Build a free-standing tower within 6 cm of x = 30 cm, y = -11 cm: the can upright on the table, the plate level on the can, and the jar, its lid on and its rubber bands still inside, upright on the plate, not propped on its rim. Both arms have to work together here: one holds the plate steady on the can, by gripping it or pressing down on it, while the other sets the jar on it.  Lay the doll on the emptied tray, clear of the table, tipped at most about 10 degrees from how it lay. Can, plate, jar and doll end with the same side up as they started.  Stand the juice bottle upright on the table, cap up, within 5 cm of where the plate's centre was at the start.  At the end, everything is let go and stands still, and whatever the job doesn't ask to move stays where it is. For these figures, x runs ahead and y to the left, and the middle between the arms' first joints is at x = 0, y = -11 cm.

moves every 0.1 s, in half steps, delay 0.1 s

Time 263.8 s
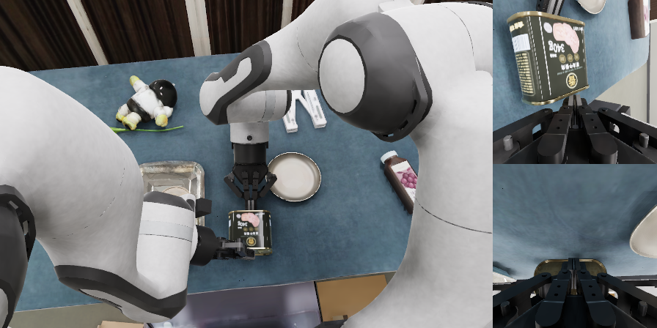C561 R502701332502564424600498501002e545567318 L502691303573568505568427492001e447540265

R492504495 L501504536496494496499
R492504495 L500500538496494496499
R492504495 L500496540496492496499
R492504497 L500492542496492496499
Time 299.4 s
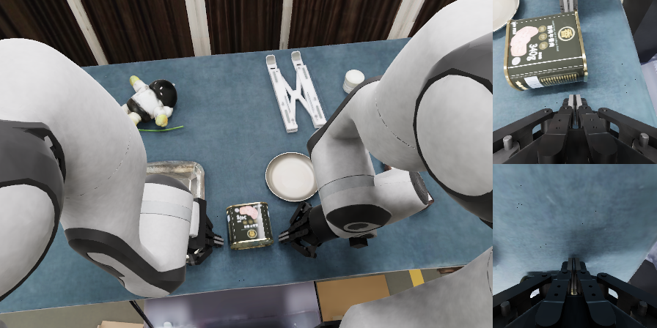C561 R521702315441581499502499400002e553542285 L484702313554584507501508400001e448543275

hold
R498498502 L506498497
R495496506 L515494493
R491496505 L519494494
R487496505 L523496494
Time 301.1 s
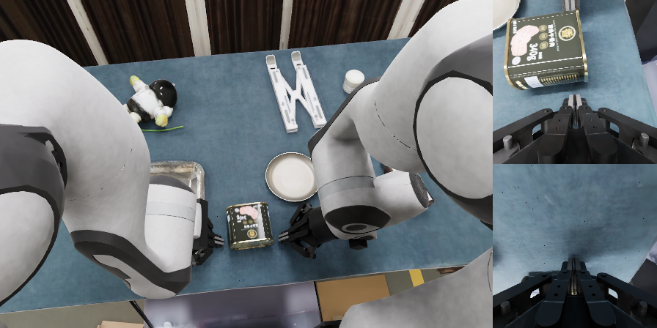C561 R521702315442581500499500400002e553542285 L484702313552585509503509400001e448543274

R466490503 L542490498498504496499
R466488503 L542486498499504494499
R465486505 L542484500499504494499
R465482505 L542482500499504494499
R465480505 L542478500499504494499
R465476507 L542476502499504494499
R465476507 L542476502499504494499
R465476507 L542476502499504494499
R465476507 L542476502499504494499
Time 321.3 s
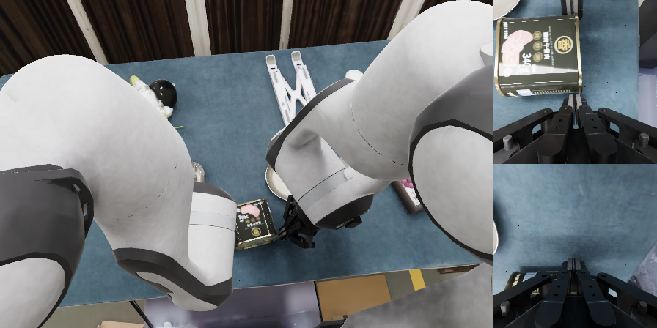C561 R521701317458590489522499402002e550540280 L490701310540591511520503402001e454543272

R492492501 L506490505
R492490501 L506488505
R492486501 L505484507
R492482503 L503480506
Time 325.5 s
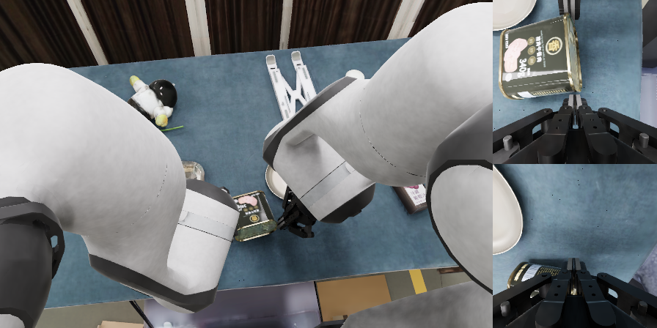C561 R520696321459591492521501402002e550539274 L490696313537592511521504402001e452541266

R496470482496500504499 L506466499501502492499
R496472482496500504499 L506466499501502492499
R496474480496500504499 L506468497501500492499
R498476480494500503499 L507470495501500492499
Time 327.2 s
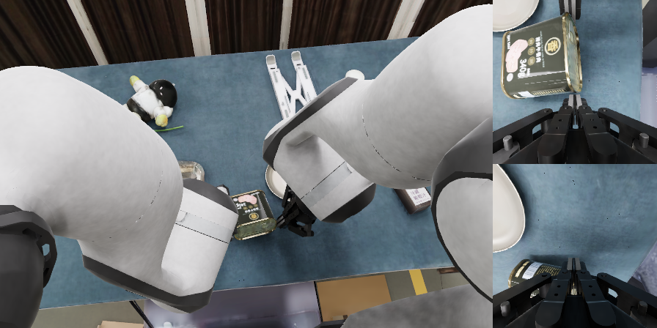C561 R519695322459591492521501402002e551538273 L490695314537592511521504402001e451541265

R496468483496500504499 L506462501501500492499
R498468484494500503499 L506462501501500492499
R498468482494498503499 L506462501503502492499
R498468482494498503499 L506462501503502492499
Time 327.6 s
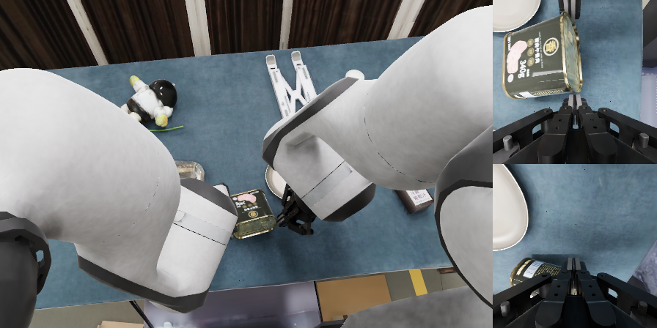C561 R519693322459591492521501402002e551538271 L489694314537592511521504402001e451540264

R498470482496500504499 L508462503503502492499
R498470482496500504499 L508460503501500492499
R500472480494500503499 L508460505501500490499
R500472480494500503499 L508460505501500490499
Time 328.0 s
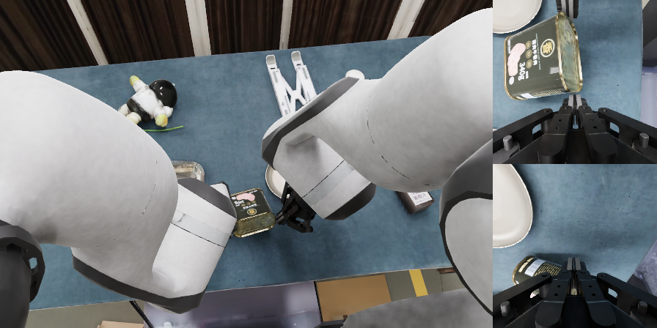C561 R519692323459591492521501402002e551538270 L489693315537592511520504402001e450540263

R500472480494498503499 L508460505503500490499
R500472480494498503499 L508460505503500490499
R500472480494498503499 L508460505501500490499
R500472480494500503499 L508460505501500492499
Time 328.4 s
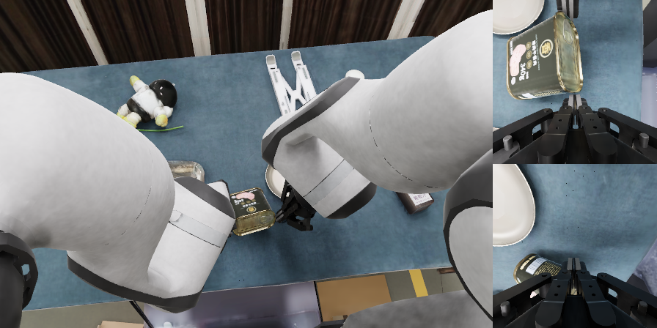C561 R519691324459591492521501402002e551538269 L489692315537592511521504402001e450540262

R500472480494500503499 L508460505501500492499
R500472480494500503499 L508460505501500490499
R500472480494498503499 L508460505501500490499
R500472480494498503499 L507460507501500490499
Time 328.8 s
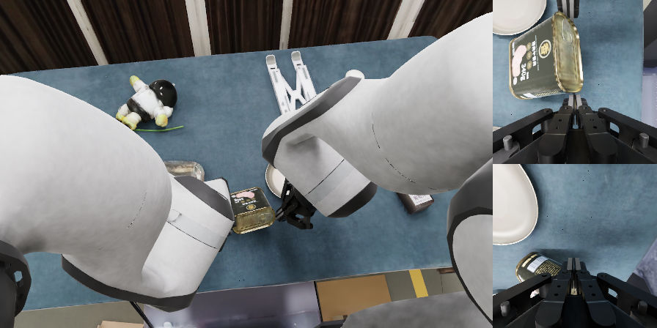C561 R519690324459591492521501402002e551537268 L489691316537592511521504402001e449539261

R500472480494498503499 L507460507501500490499
R498472480494500503499 L505460507503500490499
R498474480494500503499 L506462505503500492499
R498476478494498503499 L508464503501502492499
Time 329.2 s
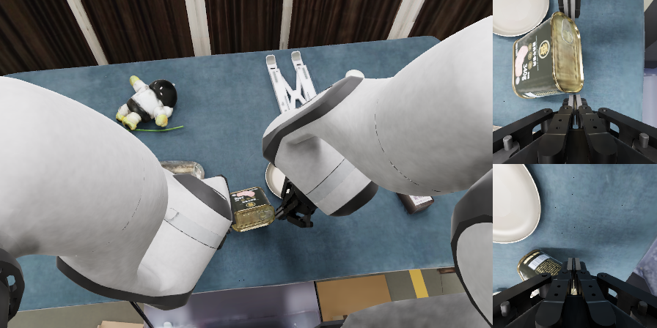C561 R519689325459591493521502402002e551537267 L489690317537592511521504402001e449539260

R500478478494498503499 L508466501501502492499
R500480476492498503499 L508466501501500492499
R500480476492498503499 L508466499501500490499
R500480476494498503499 L508466499501500490499
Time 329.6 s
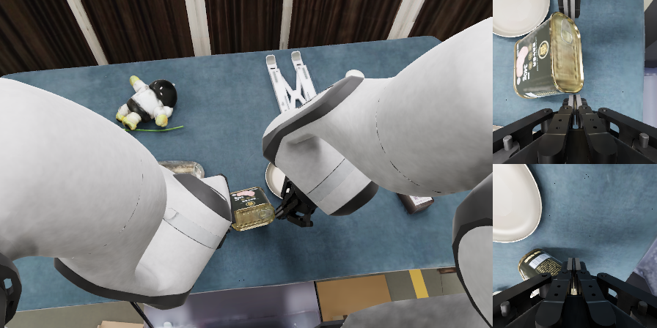C561 R519689325459591493521502402002e551537266 L489690317537592511520504402001e449539260

R500480478494500503499 L508468499501500490499
R500480478494500503499 L508468499501500490499
R500480478494500503499 L508468499501500490499
R500480478494500503499 L508468499501500490499
R500480478494500503499 L508468499501500490499
R500480478494500503499 L508468499501500490499
R500480478494500503499 L508468499501500490499
R498478480494500503499 L508466501501500492499
R498478480494500503499 L506464503501500492499
R498476482494500503499 L506464505501500492499
R498474484494498503499 L505462507501500490499
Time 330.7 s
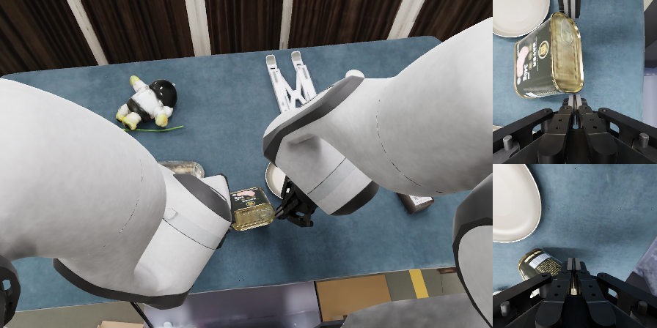C561 R519689325459591492521502402002e551537266 L489690317537592511520504402001e448539259

R497474486494498503499 L505462507501500490499
R497474486494498503499 L505462507501500490499
R497474488494500503499 L505462507501500492499
R497474488494500503499 L505464507501500492499
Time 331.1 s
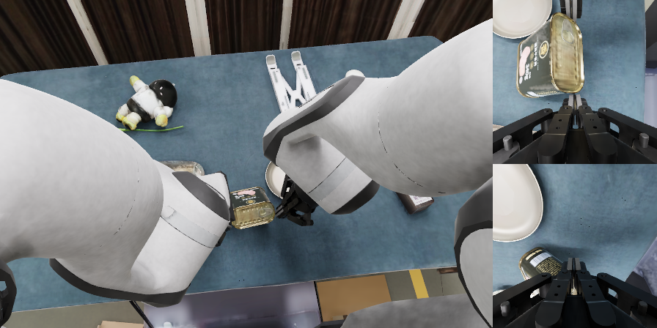C561 R519689326459591492521502402002e552537266 L488689318537592512520504402001e448539259

R497474488494500503499 L505464507501500492499
R495474489494500503499 L505464507501500492499
R495474489494500503499 L505464507501500492499
R495474489494498503499 L505464507499500490499
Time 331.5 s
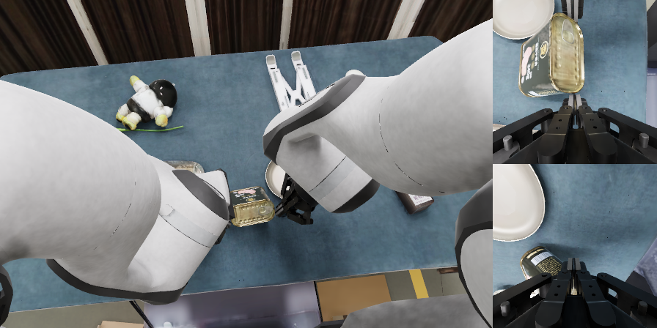C561 R518688326458591492521502402002e552537266 L488688319537592512520505402001e448538258

R495474489494498503499 L505464507499500490499
R495474491494498503499 L505464507499500490499
R497474492494500501499 L505464507501500492499
R497474492494500501499 L508466505501500492499
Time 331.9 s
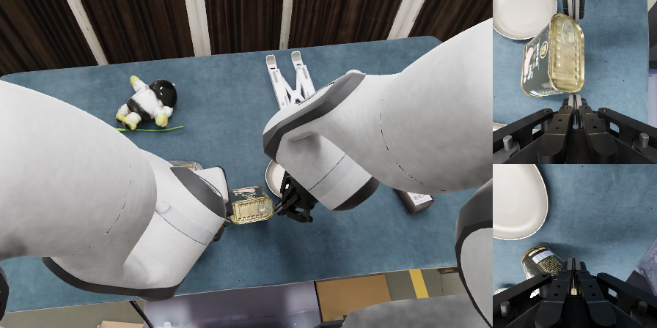C561 R518688327458591492522502402002e552537266 L488688320537592512520504402001e447538258

R497474492494500501499 L508466505501500492499
R497474492494500503499 L508466505499500492499
R497474492494500503499 L507466507499500492499
R497474492494500503499 L507466507499500492499
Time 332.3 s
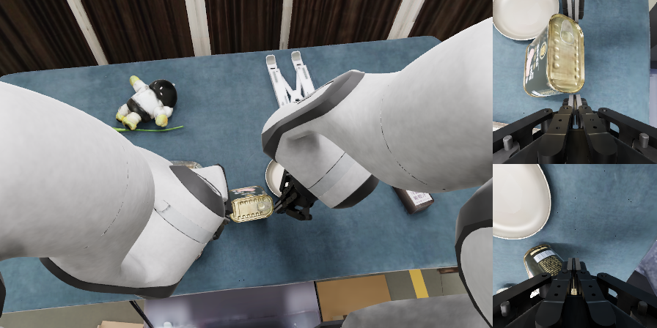C561 R518687328459591492521501402002e552537266 L488687321537592512520505402001e447538258

R497474492494500501499 L507466507499500492499
R497474492494500501499 L507466507499500492499
R499476492494500501499 L507466509501500492499
R499476492494500501499 L507468509501500492499
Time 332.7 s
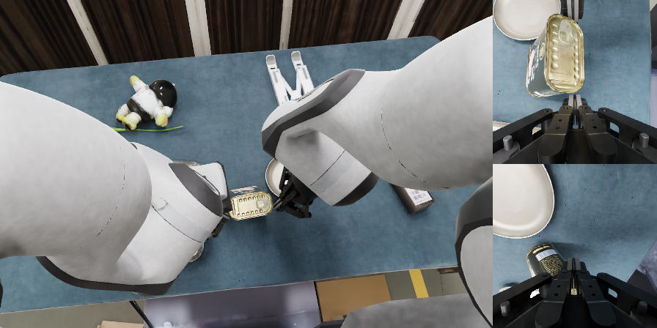C561 R517687329458591492521501402002e552537266 L487687322537592512520504402001e447538258

R499478490494500501499 L509468507501500492499
R499478488494498501499 L509470507499500492499
R501480486494498501499 L510470505499500492499
R502480484494500503499 L510470505499500492499
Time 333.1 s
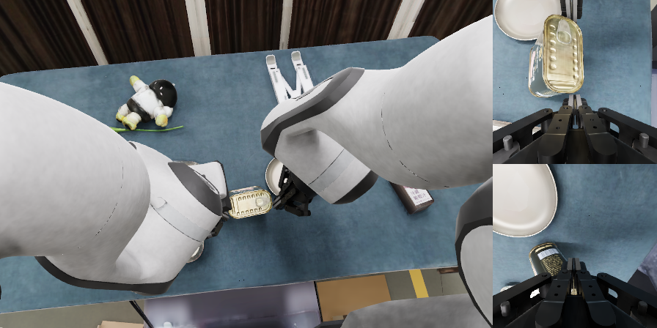C561 R517686330458591492521502402002e552537266 L487686322537592512520504402001e447538258

R502480484494500503499 L510470505501500492499
R502480484494500501499 L510470505501500492499
R502480484494500501499 L510470505501500492499
R502480484494500501499 L510470505501500492499
R502480484494500501499 L510470505501500492499
R502480484494500501499 L510470505501500492499
R502480484494500501499 L510470505501500492499
R502480484494500501499 L510470505501500492499
R502480484494500501499 L510470505501500492499
R501480486494500501499 L509468507501500492499
R501478490494500501499 L509468509501500492499
R499478492494500501499 L509468513501500492499
R499478494494500501499 L509466515501500492499
R499478494494500501499 L506466517499500492499
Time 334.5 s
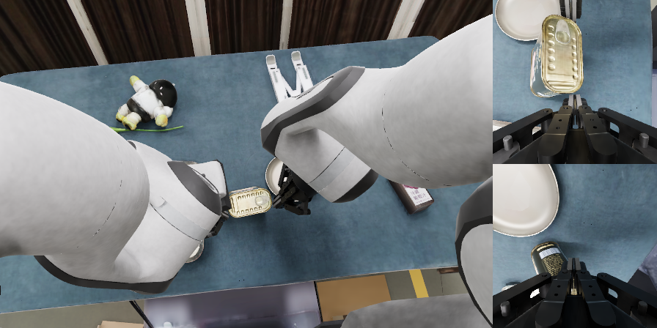C561 R517686330458591493521502402002e552537266 L487686323537592512520505402001e446538258

R501480494494500501499 L508466517499500492499
R501480492492498501499 L509468515499500492499
R501482492492498501499 L509468515499500492499
R499482492492500501499 L509470513499498494499
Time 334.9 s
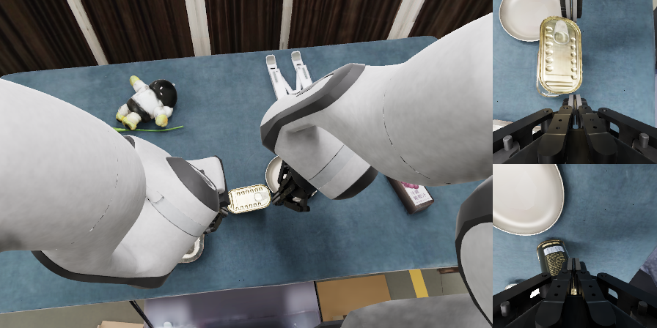C561 R517685332458591493522502402002e552537266 L487685325538592512520505402001e446538258

R499484494492500501499 L509470513499498494499
R499484494492500501499 L507472513499500494499
R498486496492500501499 L507472513499500494499
R498486496492500501499 L507472513499500492499
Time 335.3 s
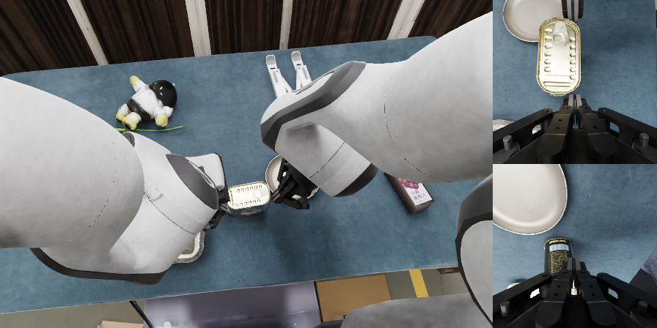C561 R516684333458590493521502402002e552537266 L486685326538592512520505402001e446538258

R498488496492500501499 L507474513499500492499
R498488498492498501499 L507474513499500494499
R500490498492498501499 L507474515499500494499
R500492498492500501499 L509476515499500494499
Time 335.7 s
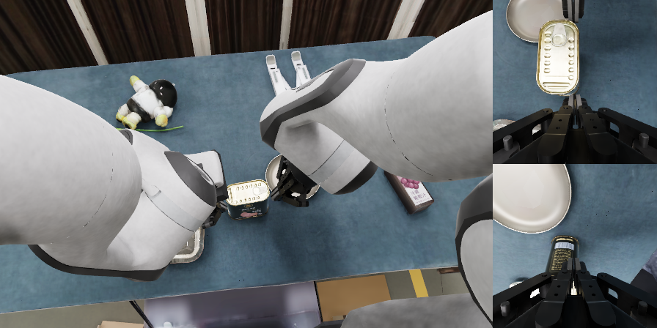C561 R516684334458590493521503402002e552537266 L486685327538592512520505402001e446538258

R500494498490500501499 L509476515499500494499
R498496498490500501499 L507478513499500494499
R498496498490500501499 L507480513497500494499
R498498498490500501499 L507482513497500494499
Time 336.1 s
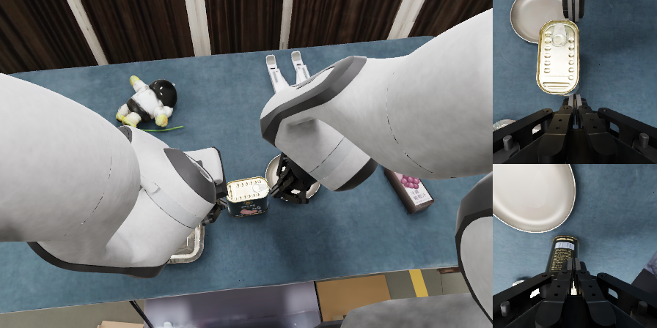C561 R516683335458590494521503402002e552537266 L486684329538592513520505402001e445538258

R498498498490498501499 L507482515497500494499
R498500500490498501499 L507484515497500494499
R498500500490500499499 L507484515496500496499
R498500500490500499499 L507486515
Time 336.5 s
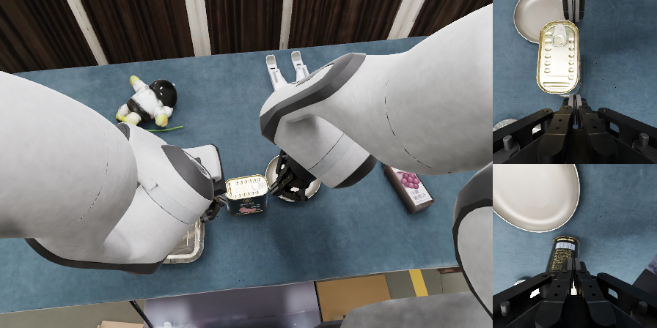C561 R516683337457590494521503402002e552537267 L486683330538591513520506402001e445538258

R500500500490500499499 L509488515496500496499
R500500500490500499499 L509490513496500496499
R500500500490500501499 L509492513496500496499
R500500498492500501499 L509492511494500495499
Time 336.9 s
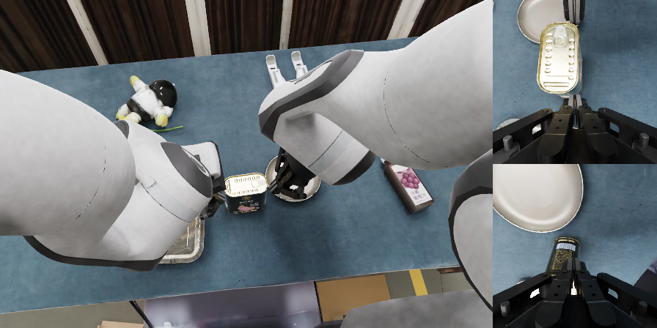C561 R515683338458590493521503402002e552537269 L485683331538591514520506402001e445538259

R500500496492498501499 L509494509494500495499
R501500494492498499499 L509494507494500495499
R501498492492498499499 L509496507494500495499
R501498492492498499499 L510496505494500495499
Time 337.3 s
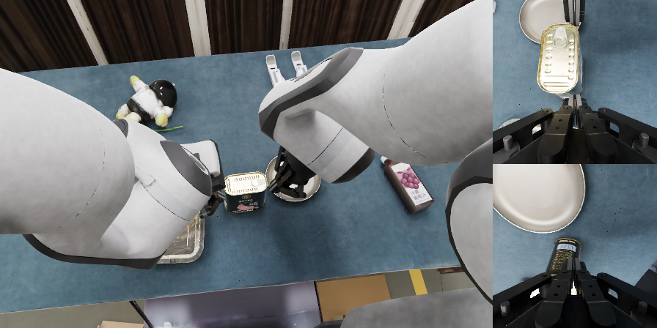C561 R515683338457590493521502402002e552538270 L485683332539591514520506402001e445538259

R501498492492498499499 L510496505494500495499
R501498492492498499499 L510496505494500495499
R501498492492498499499 L510496505494500495499
R501498492492498499499 L510496505494500495499
R501498492492498499499 L510496505494500495499
R501498492492498499499 L510496505494500495499
R501498492492500499499 L510494505494500495499
R501498492492500499499 L510494505494500495499
R507496491492500499499 L504494502494500495499
R513496489492500499499 L498494500494500495499
R521496488492500499499 L492494495494500495499
R527496487492500499499 L485494492494500495499
R533496487492500499499 L479494490
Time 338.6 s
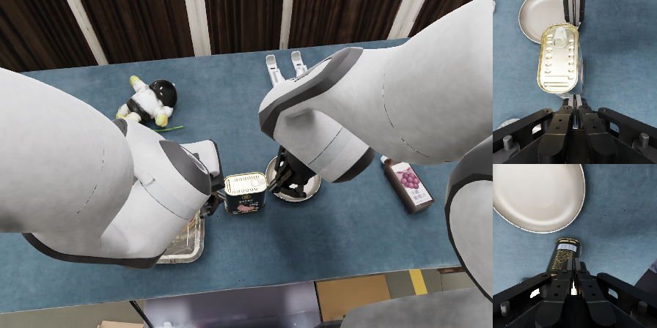C561 R515683338457590492521502402002e552538270 L485683332539591513521505402001e445538259

R539496488494498499499 L471492489
R545494488 L463490486
R549492491 L457486486
R549478495499500490499 L447466487501504492499
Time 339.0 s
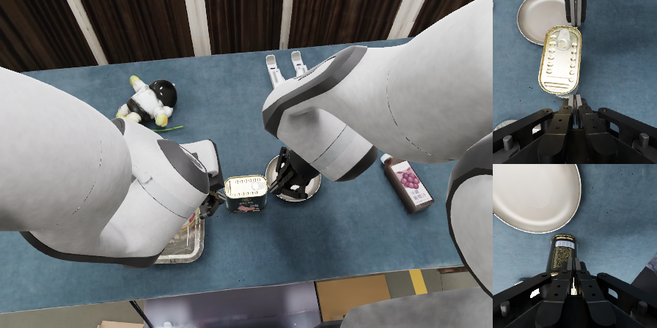C561 R516683337456589491521500402002e553538270 L485683331541591512521504402001e444538258

R544462498502502484499 L437446486501504486499
R532436503503504472540 L413418484502508474540
R522412506505508464540 L391398479503508464540
R496422502508508461540 L374416474504508462540
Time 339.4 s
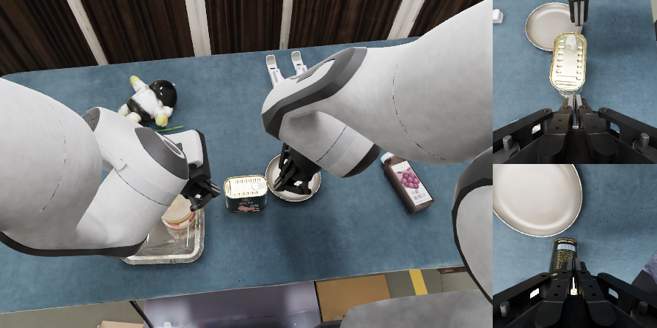C561 R517680339462592490522499403010e552537267 L481676334549586511518502402008e441537254

R480442498510508461540 L369440467503506466540
R473468493510508461540 L375470462503506470540
R490486495507508469540 L410492459498506480540
R492498503509508471529 L415504460498508480535
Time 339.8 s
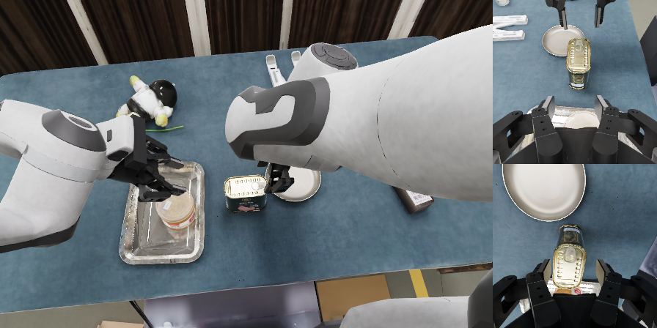C561 R507672339479597494521498402069e550537257 L462666336566574513516504401062e434536246

R495502512509510471516 L415512464496508478524
R486504517509510469500 L402518470497510474512
R494506518508510475500 L414524476494508479500
R498510520506508480500 L418540476492508479500
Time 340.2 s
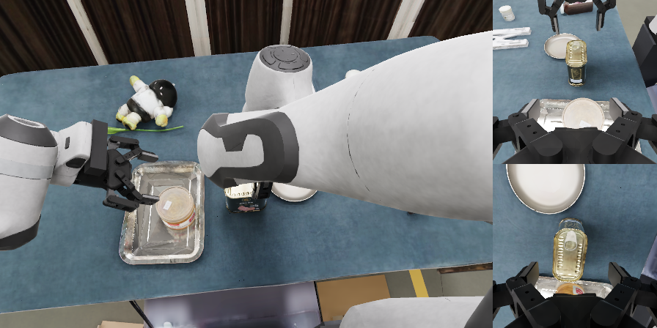C561 R501671338489599497519499402085e548537257 L453664334574566513513505401085e431536249

R508514521504508482500 L432548475492508481500
R514514523504508484500 L438552472492510481500
R516514522503508486500 L443550470492510483500
R518512520503506488500 L449544469491508485500
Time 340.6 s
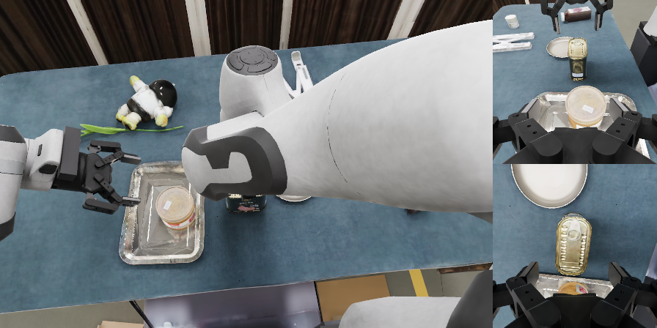C561 R497671339495600499518499402085e546537259 L445668335581558512512505401085e427538260

R524510518503506490500 L461532468491506491500
R529510517503506490500 L467526467491506493500
R533508515503506490500 L473520465491506493500
R535508515503506490500 L473518463493506491500
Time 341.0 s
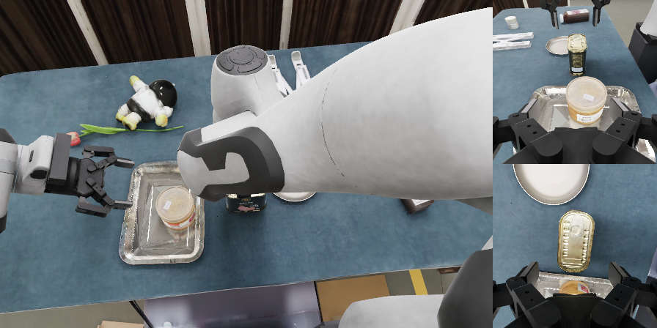C561 R495672339496600499518499402085e546537261 L440672335583554511510504401085e425541269

R535508513503506492500 L471520463493506491500
R537508514503506492500 L470522461493506491500
R531508511503504492500 L470524461491506493500
R524508506501502494500 L473520463491506493500
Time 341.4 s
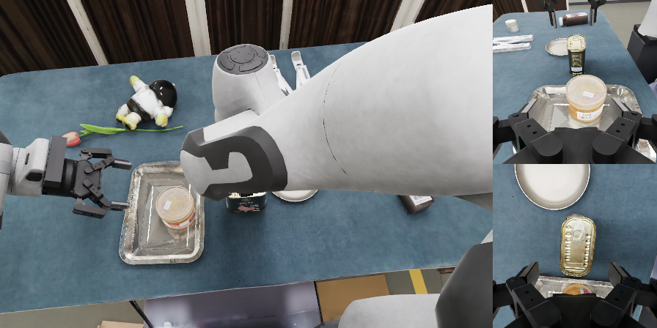C561 R497672341498600499516500401085e546537262 L439673335585551510509504401085e423542272

R512506499 L479516464492504495500
R504504496 L483512464492504497500
R502500496 L486508462492504497500
L485506464492504497500
